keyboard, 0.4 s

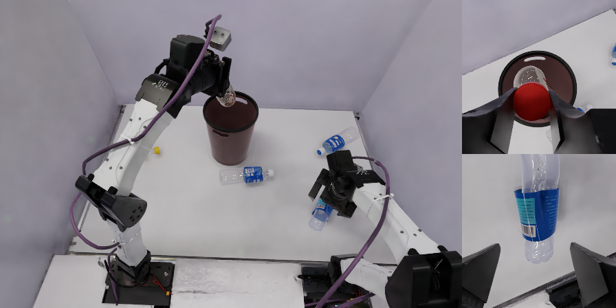R 336 772 334, 21 93 30, 83 -1 -56, 86. L -22 457 573, 46 35 82, 87 1 -49, 39. Camera 874, 1 82 57, 100 -1 0

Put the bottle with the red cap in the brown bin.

R> d7 f12 w6 L> d3 f14 w8 k2 j1 x21
